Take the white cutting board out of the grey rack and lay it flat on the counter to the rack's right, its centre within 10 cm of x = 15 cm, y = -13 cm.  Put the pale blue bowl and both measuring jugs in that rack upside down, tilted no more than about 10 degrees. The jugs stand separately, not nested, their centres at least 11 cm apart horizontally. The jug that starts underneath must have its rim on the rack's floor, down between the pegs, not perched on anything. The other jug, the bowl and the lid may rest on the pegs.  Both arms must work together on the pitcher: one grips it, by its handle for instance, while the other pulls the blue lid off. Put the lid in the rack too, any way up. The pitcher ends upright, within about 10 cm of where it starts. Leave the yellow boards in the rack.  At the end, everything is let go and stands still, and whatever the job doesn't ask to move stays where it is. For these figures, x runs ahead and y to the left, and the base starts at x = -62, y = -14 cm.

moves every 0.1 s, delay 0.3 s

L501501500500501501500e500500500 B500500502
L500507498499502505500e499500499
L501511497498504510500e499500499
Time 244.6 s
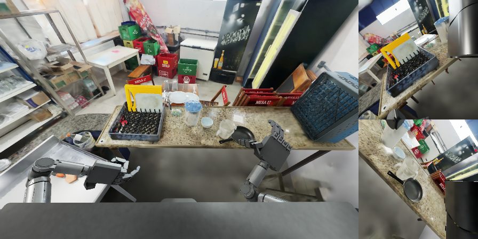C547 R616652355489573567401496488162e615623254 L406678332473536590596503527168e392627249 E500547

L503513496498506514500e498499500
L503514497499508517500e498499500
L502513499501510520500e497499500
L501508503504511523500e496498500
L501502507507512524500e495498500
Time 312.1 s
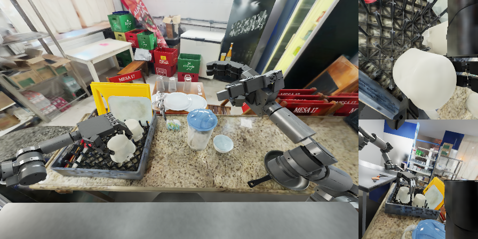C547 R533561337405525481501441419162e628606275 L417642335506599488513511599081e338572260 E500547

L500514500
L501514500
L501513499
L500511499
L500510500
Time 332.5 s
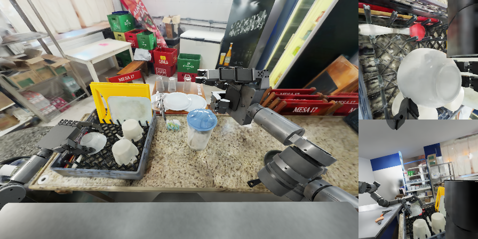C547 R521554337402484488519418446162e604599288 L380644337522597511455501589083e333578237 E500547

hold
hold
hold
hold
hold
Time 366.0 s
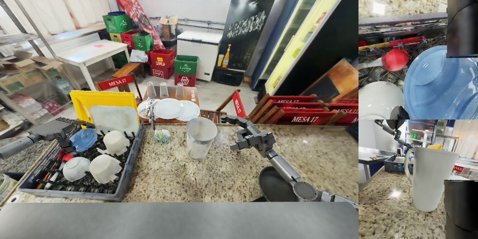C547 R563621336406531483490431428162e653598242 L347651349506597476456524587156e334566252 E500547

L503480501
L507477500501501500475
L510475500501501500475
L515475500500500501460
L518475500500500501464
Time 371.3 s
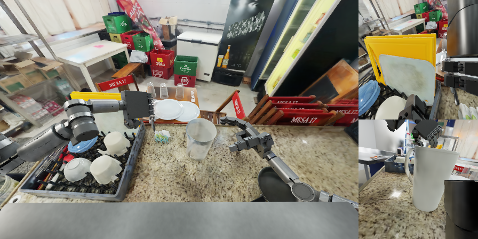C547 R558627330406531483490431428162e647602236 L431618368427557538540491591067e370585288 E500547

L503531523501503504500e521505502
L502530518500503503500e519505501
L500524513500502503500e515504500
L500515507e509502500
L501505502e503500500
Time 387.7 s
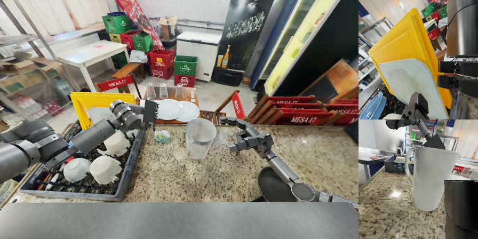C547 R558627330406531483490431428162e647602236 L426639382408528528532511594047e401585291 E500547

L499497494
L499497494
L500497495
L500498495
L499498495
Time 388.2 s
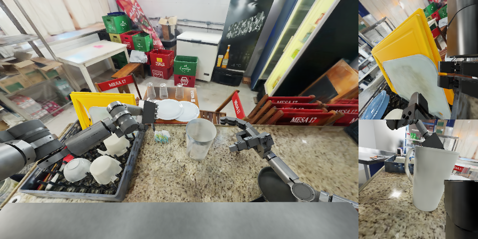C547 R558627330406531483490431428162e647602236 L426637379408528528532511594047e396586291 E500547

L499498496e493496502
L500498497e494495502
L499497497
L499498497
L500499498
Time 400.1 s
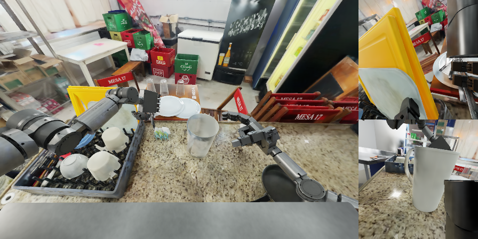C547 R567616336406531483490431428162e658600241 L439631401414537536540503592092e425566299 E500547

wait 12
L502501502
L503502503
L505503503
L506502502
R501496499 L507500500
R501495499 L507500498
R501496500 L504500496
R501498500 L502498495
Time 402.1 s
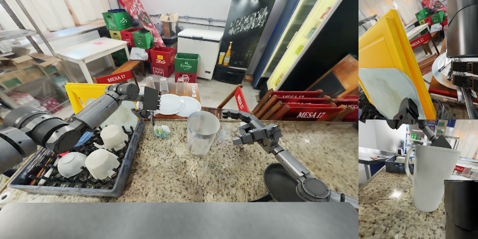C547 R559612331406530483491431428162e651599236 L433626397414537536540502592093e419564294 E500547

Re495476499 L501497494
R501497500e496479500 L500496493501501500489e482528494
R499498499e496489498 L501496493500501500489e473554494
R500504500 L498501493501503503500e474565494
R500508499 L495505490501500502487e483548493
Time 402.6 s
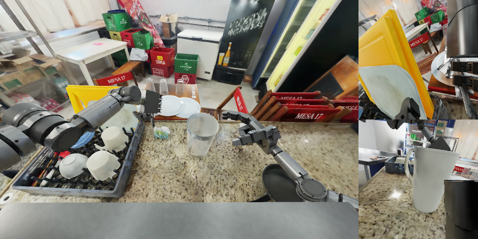C547 R567613336406530483491431428162e658599241 L442629399414538535539503592089e428562298 E500547

R500508499 L496504493500500501487
R500506499 L499500497500501501500
R500504500 L500499497
R500502500 L500499497500501501487
L500499498500501502487
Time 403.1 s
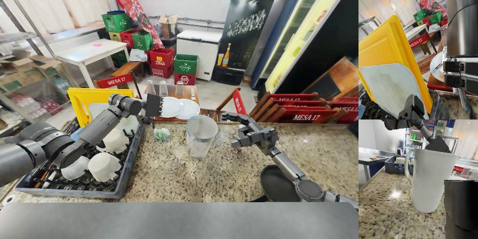C547 R564622331406531483491431428162e655605235 L441637391415536538542503591069e418585291 E500547

L500500497e491503502
L500499497e489504502
L498498499
L499499498501501501500
L500500498500501502486
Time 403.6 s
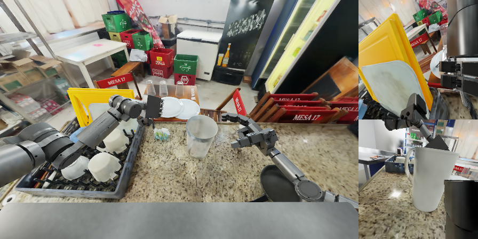C547 R564623331406531483491431428162e654605235 L441638389414534538542505591057e416586291 E500547

L500500498500500501486
L500499497e493502501
L500499498500501501500
L499499498
L500499498
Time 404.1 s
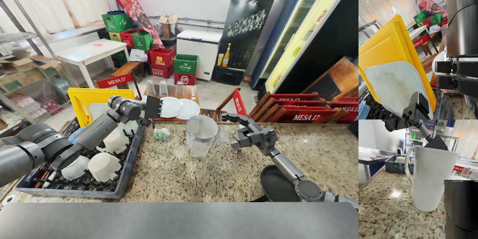C547 R564623331406531483491431428162e654605235 L440637388414533539543504590043e414587291 E500547

hold
hold
hold
hold
hold
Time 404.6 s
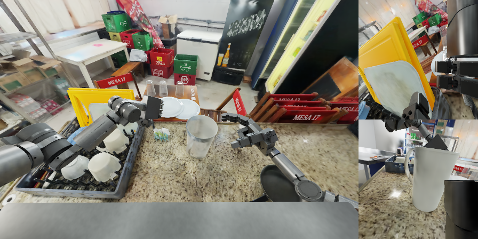C547 R564623331406531483491431428162e654605235 L441637387414532540544505590043e413588291 E500547

L498499500
L498499500
L498500500
L498500500
L497500500
L497500501
L498500501
L498499500
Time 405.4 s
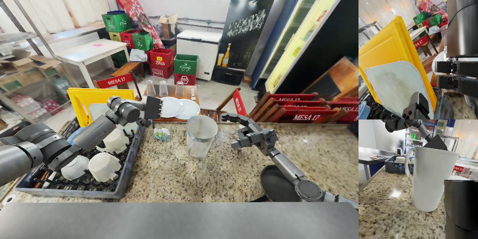C547 R564623331406531483491431428162e654605235 L440637387414532540543505590043e412588291 E500547

L498499500e494497502
L498499501e494496502
L497499501
L497499501
L498499501
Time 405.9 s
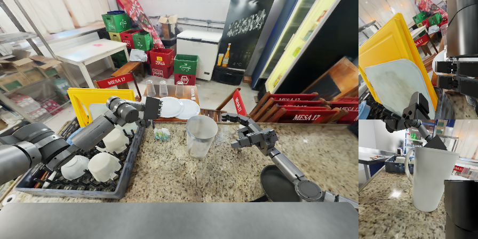C547 R564623331406531483491431428162e654605235 L439638387414532540543505590043e410588291 E500547

L498500500
L497500500
L498500500
L498500500
L498499501
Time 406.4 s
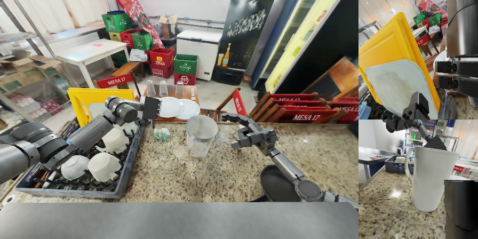C547 R564623331406531483491431428162e654605235 L437637388414532540543505590043e409588291 E500547

L498499501
L498499500
L497500500
L497500501
hold
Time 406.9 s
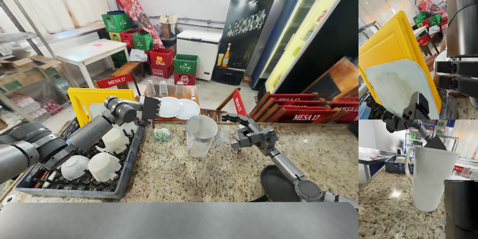C547 R564623331406531483491431428162e654605235 L436638388414532540543505590043e408588291 E500547

L499499500
L498499500
L498499500
L498500500
hold
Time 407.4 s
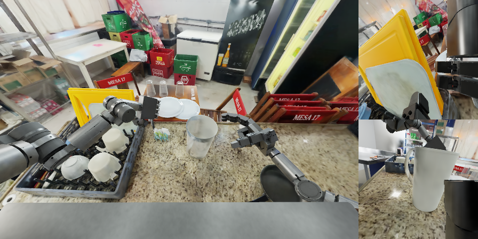C547 R564623331406531483491431428162e654605235 L435638388414531540544505590043e407588291 E500547

L498500500
L497499500
L497499500
hold
L499500500
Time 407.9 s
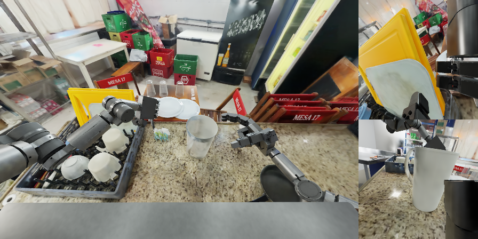C547 R564623331406531483491431428162e654605235 L434638388414531540544505590043e406589291 E500547

L498500500
L497499500
L498499501
L498500501
L498499500
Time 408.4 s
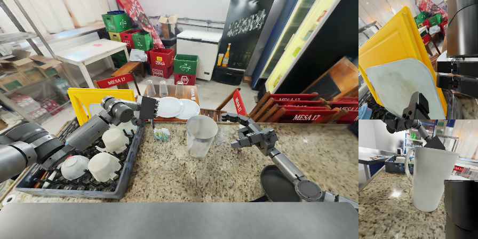C547 R564623331406531483491431428162e654605235 L433638388414531540544505590043e405589291 E500547

L498499500
L499499500
L498500500
L497500500
L497499500
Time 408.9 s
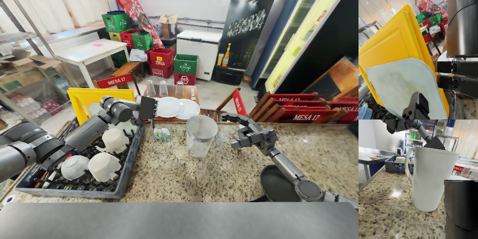C547 R564623331406531483491431428162e654605235 L432638388414531540544505590043e405589291 E500547

L500500500
L500500500
hold
hold
hold
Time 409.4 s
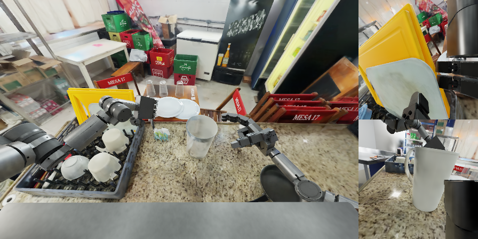C547 R564623331406531483491431428162e654605235 L431638388414532540544505590043e404589291 E500547

L500498498
L500497496
L500497494
L500496493
L500496492
L499496491
L499495490
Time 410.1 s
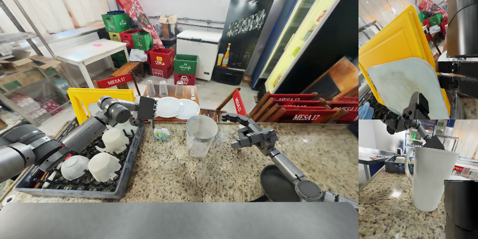C547 R564623331406531483491431428162e654605235 L431637386414532540543505590044e402591291 E500547

L499495490
L499497495
L499497495
L499496492
L500497492
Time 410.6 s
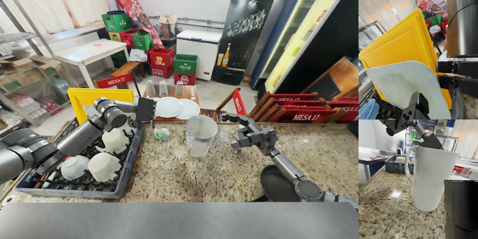C547 R564623331406531483491431428162e654605235 L431635382414532540543505590044e399594289 E500547

L499497493e490498500
L499497494e489496501
L498497495
L499497495
L500498497
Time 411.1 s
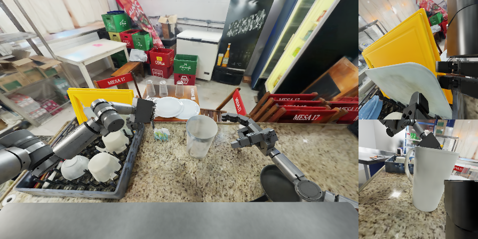C547 R564623331406531483491431428162e654605235 L430634378414532539543505590044e395595288 E500547

L499499498
L497499497
L497499497
L497499497e492496501
L497498497e491495501
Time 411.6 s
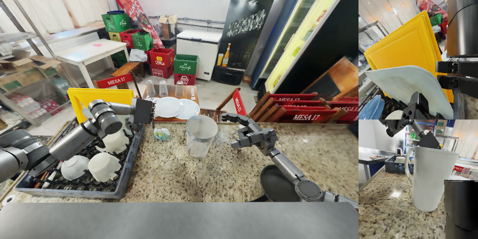C547 R564623331406531483491431428162e654605235 L430632376414532540544505590044e393595288 E500547

L497498498
hold
L498499500
L497499500
L498499499
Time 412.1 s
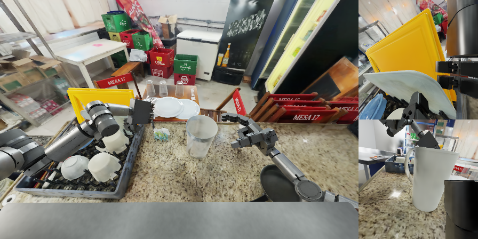C547 R564623331406531483491431428162e654605235 L429632374414532540543505590044e390594288 E500547

L498499499
L498499500
L497499499
L497499499
L498500500
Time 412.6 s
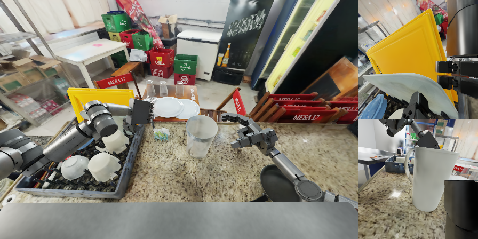C547 R564623331406531483491431428162e654605235 L428632374414532540544505590044e389594288 E500547

L498500500
L498499499e493495501
L498499499e493495501
L498498500
hold
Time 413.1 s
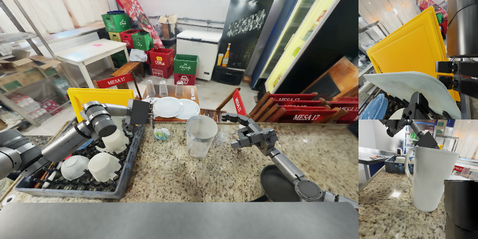C547 R564623331406531483491431428162e654605235 L426633374414532540543505590044e388594288 E500547

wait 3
L498493497500498492508
L496486495500496485508
L492485495500495484508
L491486495500495484505
L488487497500495484500
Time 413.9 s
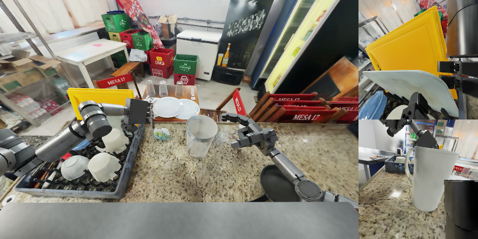C547 R564623331406531483491431428162e654605235 L426630372416539538542502591051e383593287 E500547

L487489498499495484500
L485492499499496486505
L485494500500497488505
L488497499500497492500
L488499499500497493500
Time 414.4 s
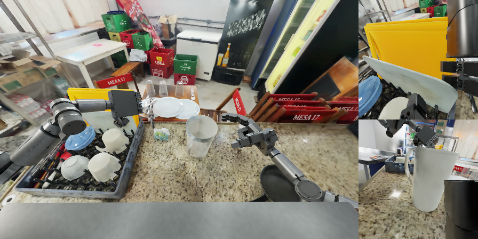C547 R564623331406531483491431428162e654605235 L421624370429564531533491594060e371594282 E500547

L487499500500498492500
L486500500500498493500
L486500499500498494500
L486501499499498493500
L486501500499498493500
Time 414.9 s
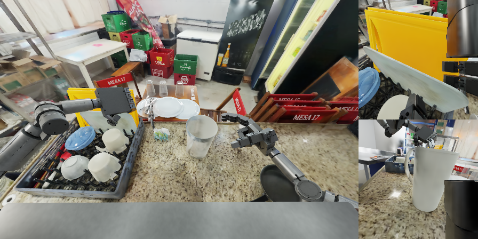C547 R564623331406531483491431428162e654605235 L415623370440575528526486595064e362594276 E500547

L486502500500498495500
L486503500500498495500
L487503500500498495500
L488504501500498496500
L489505501499499497500
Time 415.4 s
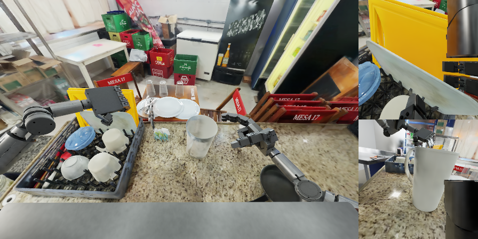C547 R564623331406531483491431428162e654605235 L408623370449582526522483596064e355593271 E500547

L490504501499499497500
L491502501
L492503500500499498500
L493503501
L494503501500500499500
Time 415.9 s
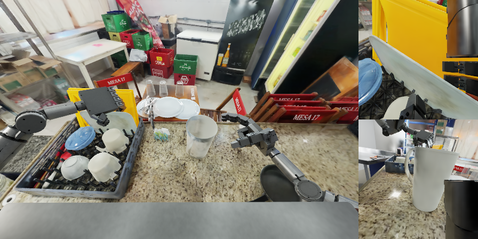C547 R564623331406531483491431428162e654605235 L403625370454585525518482597064e351592268 E500547

L495502500500500498500
L494502500
L495502500
L497501501500499499500
L497501500
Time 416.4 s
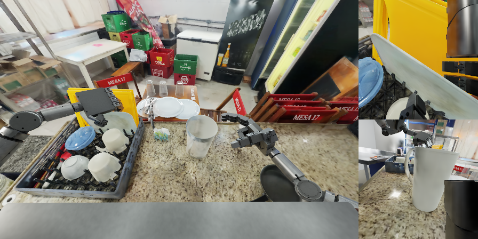C547 R564623331406531483491431428162e654605235 L399627371457587525517481597064e350591266 E500547

L496501500
L496501501500500499500
L497501500
L497501500
L497501500500499499500
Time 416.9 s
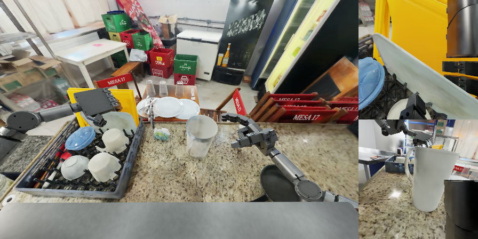C547 R564623331406531483491431428162e654605235 L397628371457587524516481597064e349591265 E500547

L498500500
L498501500
L498501500
L498500500
L498500500500500499500
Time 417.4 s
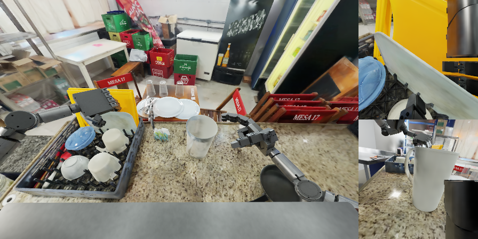C547 R564623331406531483491431428162e654605235 L396629371458588524515481597064e349592265 E500547

L497500501
L497501500
L498501500
L498501500500500499500
hold
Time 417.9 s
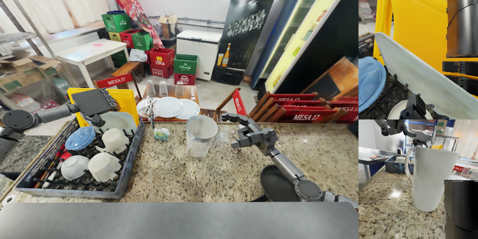C547 R564623331406531483491431428162e654605235 L394629371459588524515480597064e349592264 E500547

hold
hold
hold
hold
L500499503499500500481
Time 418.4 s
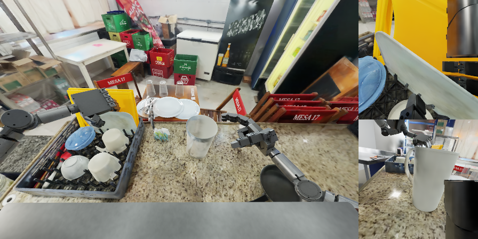C547 R564623331406531483491431428162e654605235 L394629371460589524515480597064e349592264 E500547

L500499507499500500481
L501498508500500500474
L502498507500500500479
L501499507500500500478
L501499506500499499483
L501498504500500499493
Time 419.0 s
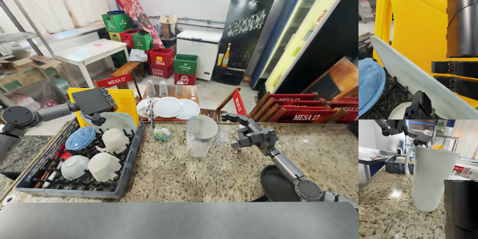C547 R564623331406531483491431428162e654605235 L393629374460589523514481597027e350592267 E500547

L500498503
L501492502
L501487501
L501479501
L501473501
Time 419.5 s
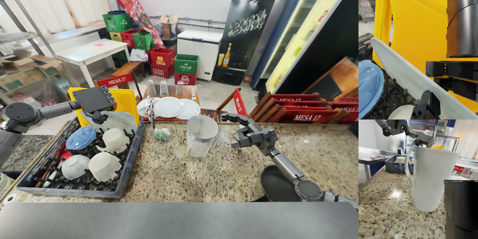C547 R564623331406531483491431428162e654605235 L393629376460589523514482597004e352592269 E500547

L500468501
L500465499
L500461496
L499459495
L504457492500500501498
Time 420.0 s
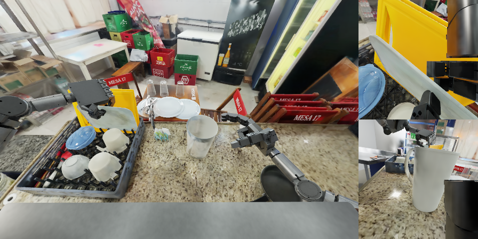C547 R564623331406531483491431428162e654605235 L394617376461589522515482597004e350587271 E500547

L509456488498500501498
L517459486496500501498
L524462485494500501498
L533464484492501501498
L539466482490501501498
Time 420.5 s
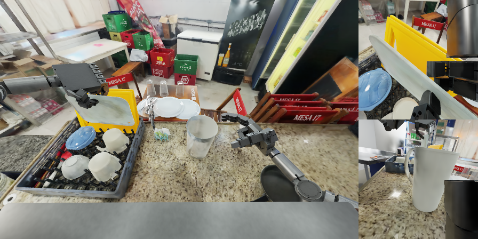C547 R564623331406531483491431428162e654605235 L397595370460590518514486598004e349577273 E500547

L524480491495501501498e521493520
L507493500e509503508
hold
hold
hold
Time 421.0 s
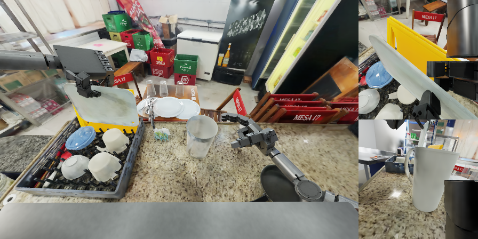C547 R565623330406531483490431428162e654605235 L411581363459591507515499599004e357570284 E500547

hold
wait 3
L504502498499500499498e501501500
L513510493496500499498e504503502
L525519486491500500498e510504506
L536526478488501500498e516506509
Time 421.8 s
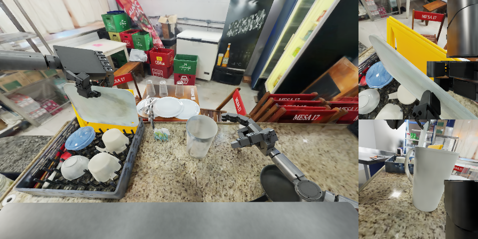C547 R564623331406531483491431428162e654605235 L411581363459591507515499599004e358571284 E500547

L544531471486501500498e519509510
L550532465485501500498e523509510
L553531460485501501498e526509511
L554530455485500502498e528508510
L553527453486499502498e528508509
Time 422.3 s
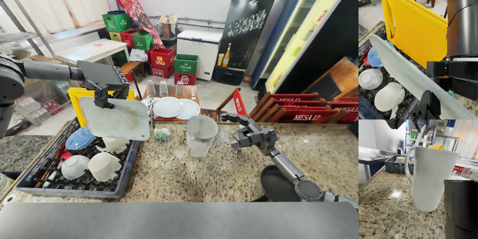C547 R564623331406531483491431428162e654605235 L428593352461591487514519597004e365574288 E500547

L549523452488499501498e528508507
L545519453490499501498e527508505
L540515456492499501498e526506504
L534511460494499500498e522504503
L527508467496499500498e518503502
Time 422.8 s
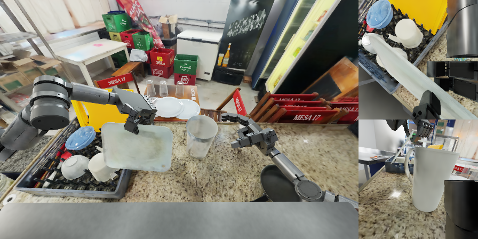C547 R564623331406531483491431428162e654605235 L456609327460583462511545589004e379578293 E500547

L519505476498499500498e514502501
L511502486e508501501
L504501495e503500500
hold
hold
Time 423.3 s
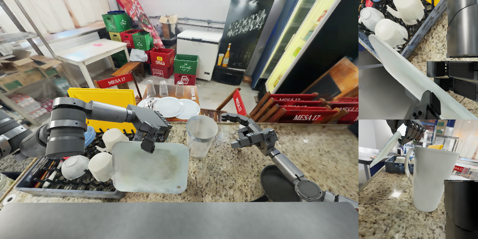C547 R564623330406531483491431428162e654605235 L471614310461580454508553584004e389581294 E500547

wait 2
L505515498498499500498e502508497
L515551492495499500498e505529488
L520576482493500500498e507543479
L514563480495500501498e506534481
L505527488e502514491
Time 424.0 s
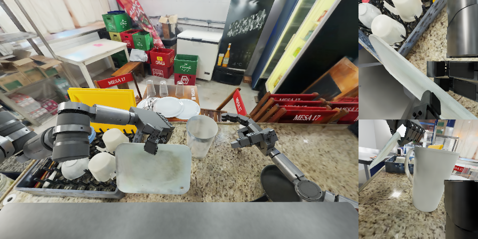C547 R564623331406531483491431428162e654605235 L474619309463580453508554584004e390584293 E500547

L501504497
hold
hold
hold
hold
